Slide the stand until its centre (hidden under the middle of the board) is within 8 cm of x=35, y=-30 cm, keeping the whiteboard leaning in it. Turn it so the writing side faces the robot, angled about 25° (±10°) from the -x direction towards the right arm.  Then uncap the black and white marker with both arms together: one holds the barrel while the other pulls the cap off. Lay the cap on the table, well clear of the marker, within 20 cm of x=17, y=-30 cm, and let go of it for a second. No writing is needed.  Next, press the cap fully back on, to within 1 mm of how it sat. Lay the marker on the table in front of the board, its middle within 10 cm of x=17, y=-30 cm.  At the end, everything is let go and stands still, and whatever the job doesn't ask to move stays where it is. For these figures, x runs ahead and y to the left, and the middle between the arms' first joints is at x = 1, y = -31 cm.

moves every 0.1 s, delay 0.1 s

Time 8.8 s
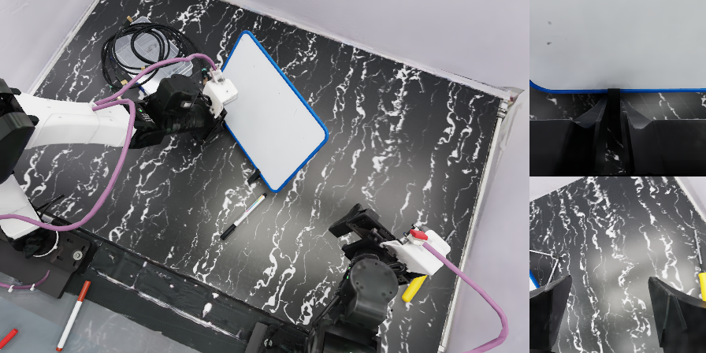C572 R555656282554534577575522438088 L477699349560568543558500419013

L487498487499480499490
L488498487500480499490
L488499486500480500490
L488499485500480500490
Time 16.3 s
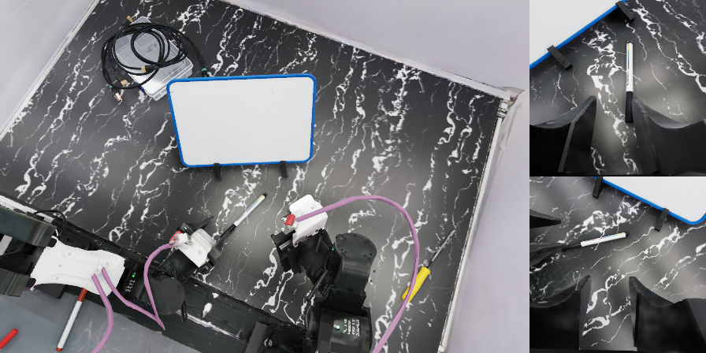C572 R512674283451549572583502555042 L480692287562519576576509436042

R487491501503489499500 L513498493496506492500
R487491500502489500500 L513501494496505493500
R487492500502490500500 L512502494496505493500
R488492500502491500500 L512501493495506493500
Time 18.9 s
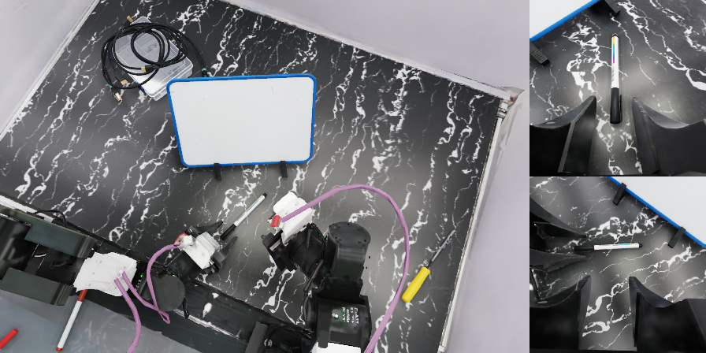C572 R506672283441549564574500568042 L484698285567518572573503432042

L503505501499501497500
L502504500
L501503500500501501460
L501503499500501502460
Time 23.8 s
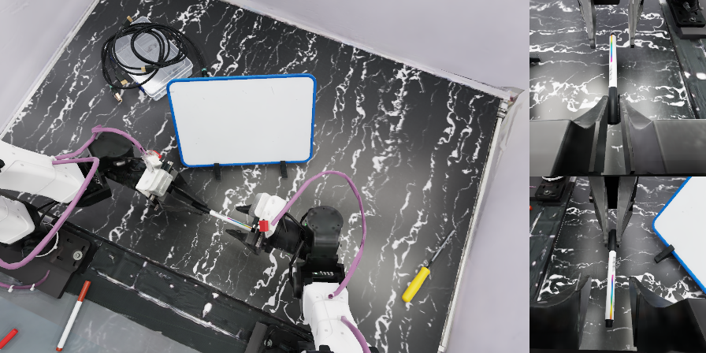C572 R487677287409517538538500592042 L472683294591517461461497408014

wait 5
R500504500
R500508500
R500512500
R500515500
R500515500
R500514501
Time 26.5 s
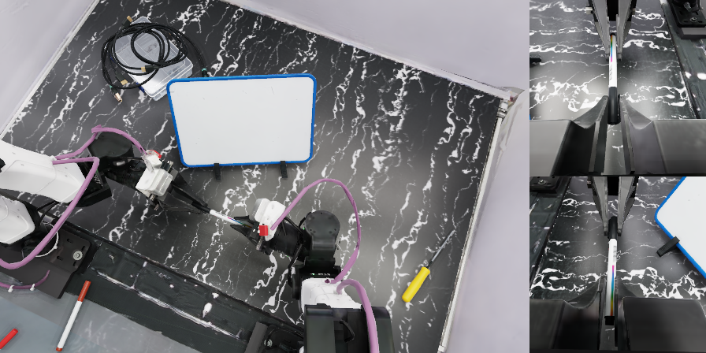C572 R487684287409516538539499592009 L472683294591517462461497408014

R508507497495503500492 L487512504497497505490
R509507496495502500492 L486511504497497505490
R510505495495502500492 L484508504498498504490
R508500495498499500492 L486503502499500501490
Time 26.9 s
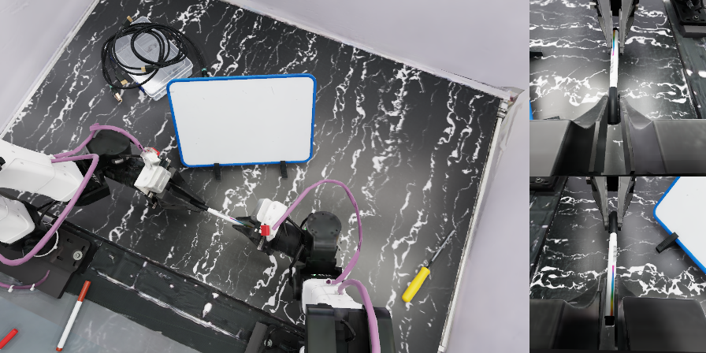C572 R488685287410518540541500591009 L471684296591518463464495407014

R507496494 L487497499501503499490
R507493493502496501492 L487492498503504497490
R505494494501497501492 L477493502503504497490
R503496496500497501492 L467497505502504497490
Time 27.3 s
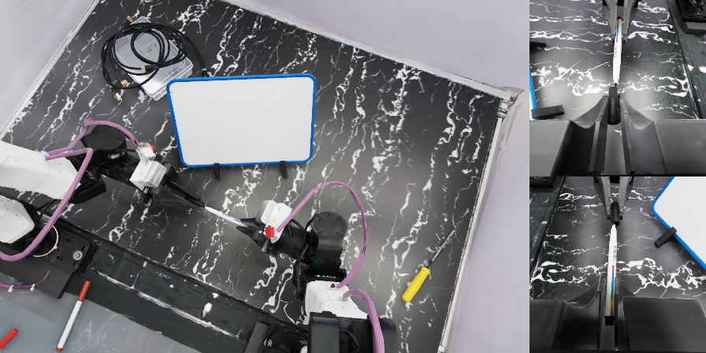C572 R490684286410518540540499591009 L468684298592518465465495407014

R501497497 L462514504501504499490
R502497498 L464528498500505500490
R502496499 L472535490499507500490
R502496500 L478537488499507500490
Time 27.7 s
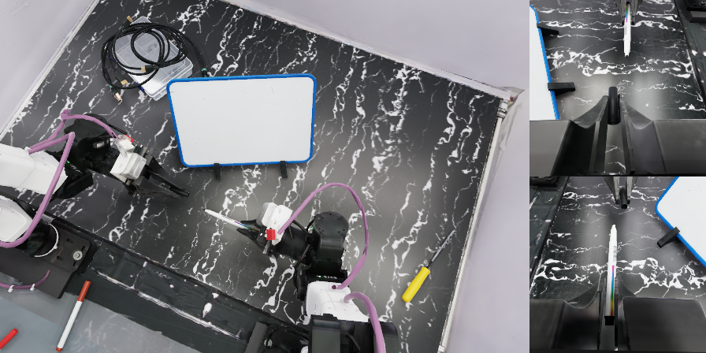C572 R490685285409518538539500592009 L458687303593518467467496406014

R502496501 L488520490502506497490
R501497502 L494510493505506495490
R501497502 L497505494506505494490
R500498502 L497509494504504495490
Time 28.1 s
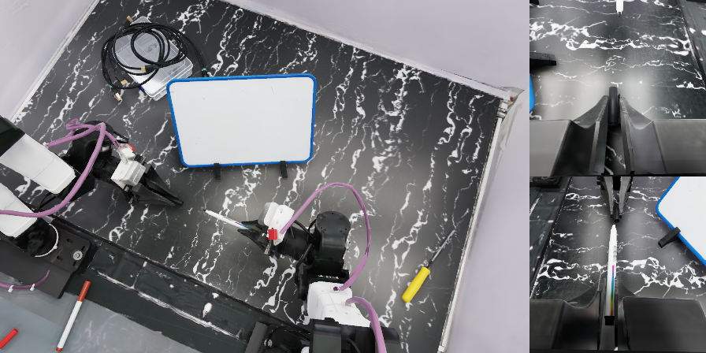C572 R491684285409518538538501592009 L455696301591520465465493407014

L497512494503504496490
L498506495503504496490
L498500496503503496490
L498500496501502498540
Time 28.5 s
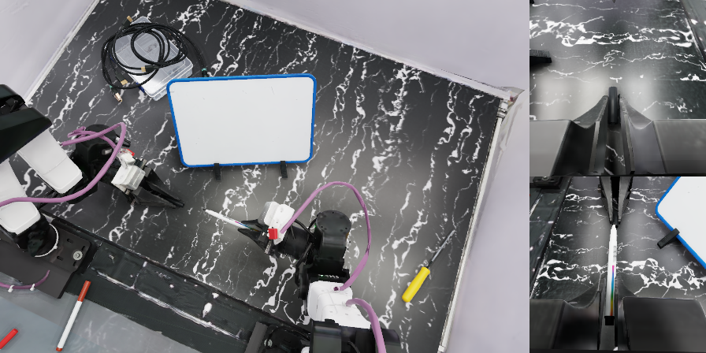C572 R491684285409517538538500592009 L454699301591518463463496407014

L498500496500501499540
L497500496500501499535
L497500496
L497500496
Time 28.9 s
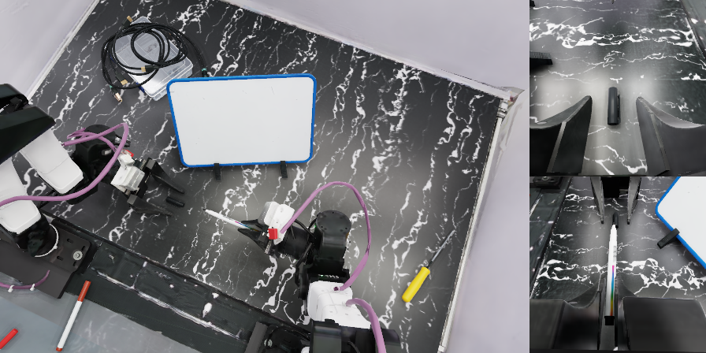C572 R491684285409517538538500592009 L454699301591517463463497407052

L498500496
L499500497
L500496499
L500493500499501501500
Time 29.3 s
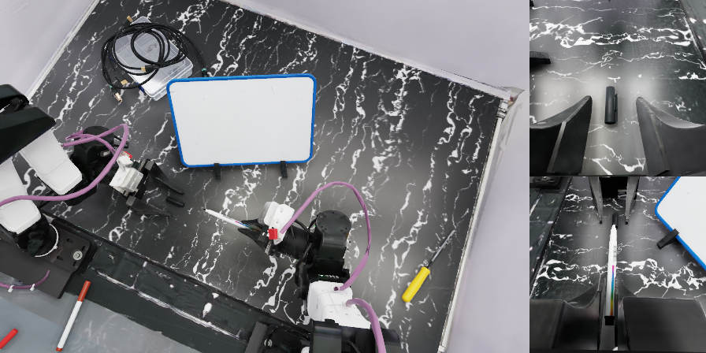C572 R491683285409517538538500592009 L454699300591517463463498407052

L501490501
L501490501
L501491502
L502492503500501501500
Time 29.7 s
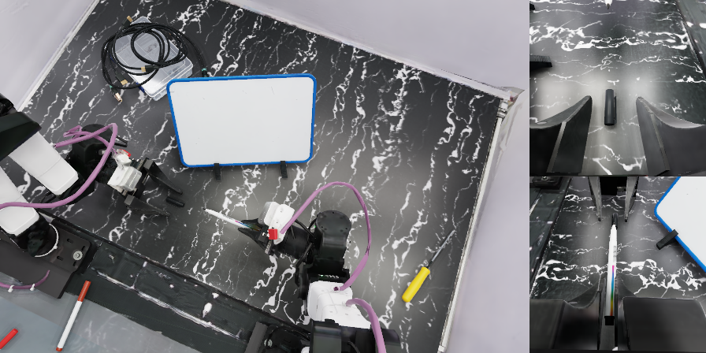C572 R491683286409517538538499592009 L454697300591517462462497407052

L503489504
L504487505
L503491504
L502495503
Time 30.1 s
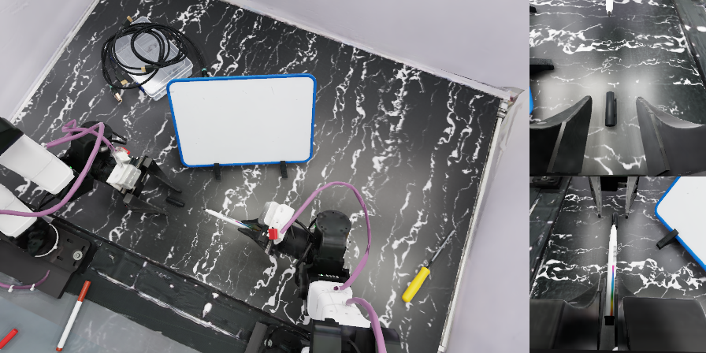C572 R491683285409517538538500592009 L454695300591518462462496407052

L503497503
L503496504
L504495505
L504495505
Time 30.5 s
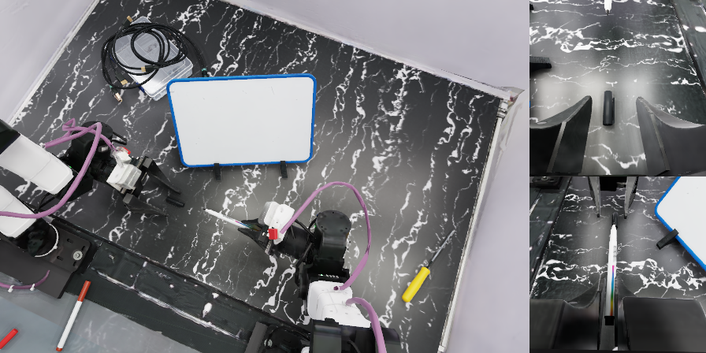C572 R491683285409517538538500592009 L453696300591519462462495408052

L503495504
L502496502
L501497500
hold
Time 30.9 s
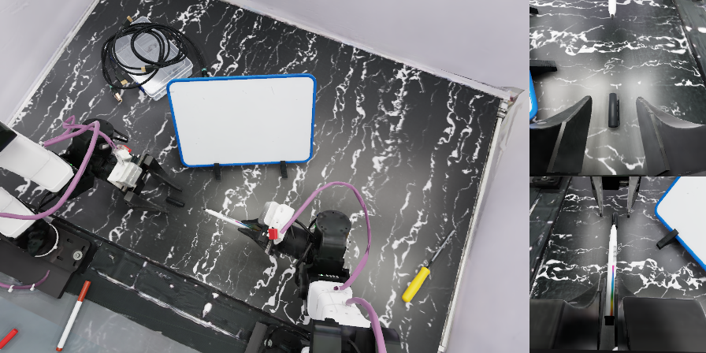C572 R491683285409517538538500592009 L454695301591518462462497408052

hold
hold
L500503500500500500486
L501508500500500500486
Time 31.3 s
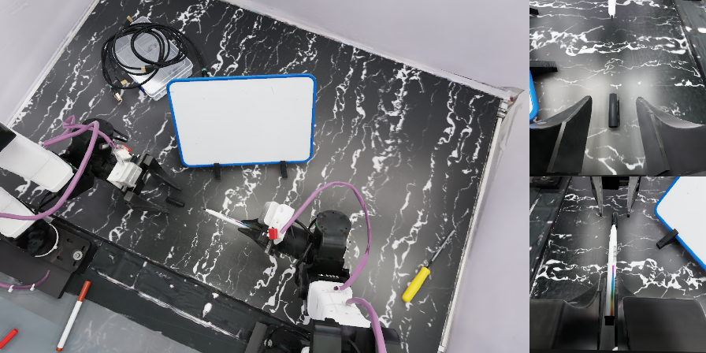C572 R491683286409517538538500592009 L454694301591518462462497408051

L501512500500500500490
L501515500
L501514500
L502512501
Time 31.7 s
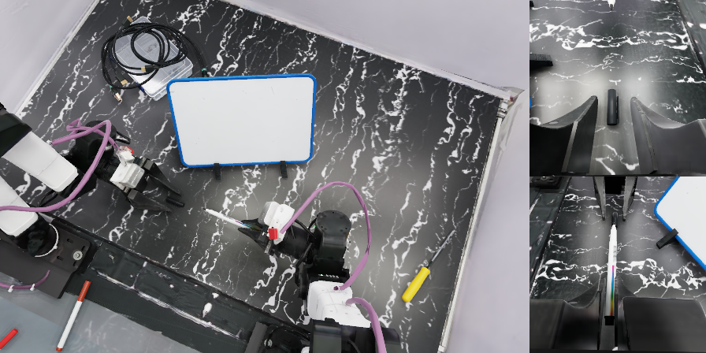C572 R491683286409517538538500592009 L454698301590519462462495408039

L502508501
L501505501
L500504501501499501462
L500504501501499501462
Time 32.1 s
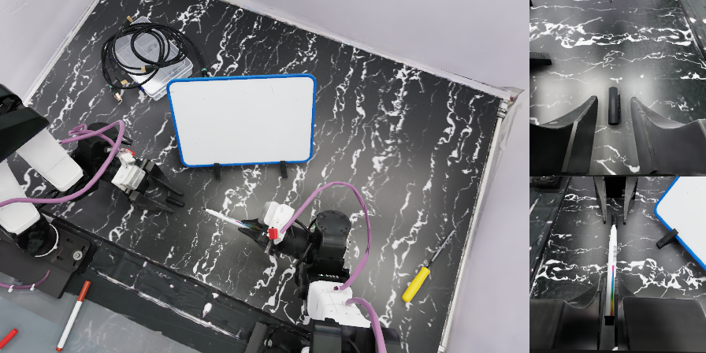C572 R491683286409517538538500592009 L455699301590518461461497408039

L500504500500499501475
L500504500500499501488
L500504500500499501488
L500504501500499501488
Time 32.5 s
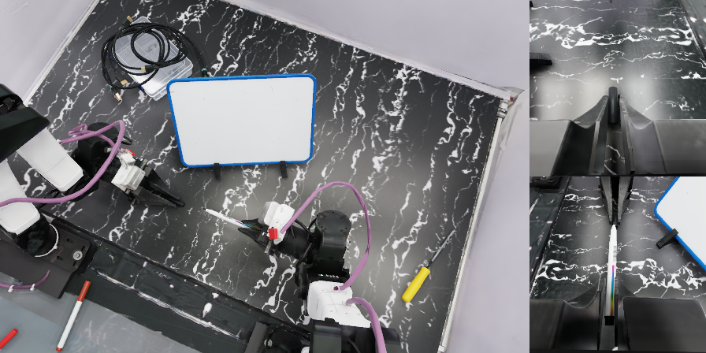C572 R491683286409517538538500592009 L455699301590517461461498408014

L501491500
L502478499
L509464495
L515454491
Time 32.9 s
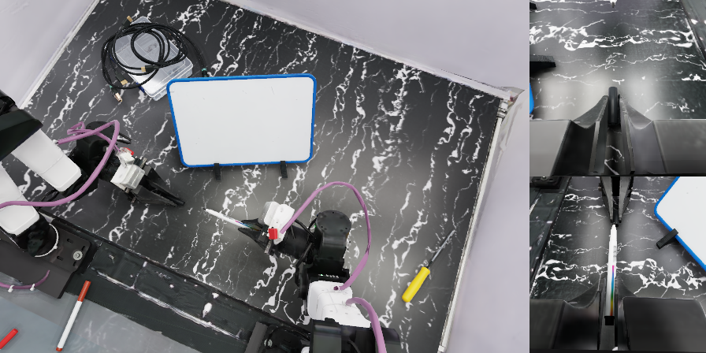C572 R491683286409517538538500592009 L455696302591517462462500408014

L518462486496500503490
L519473487493498506490
L515488491493497507490
L512496494493496506490
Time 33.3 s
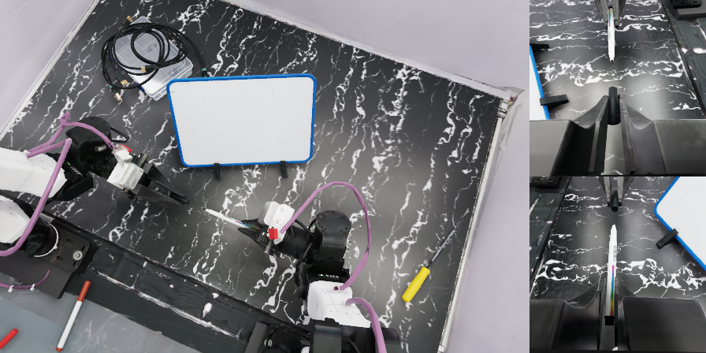C572 R491683286409517538538500592009 L461683298590517460459503409014

L510499498495497504490
L510498499497497502490
L512497499
L511495499
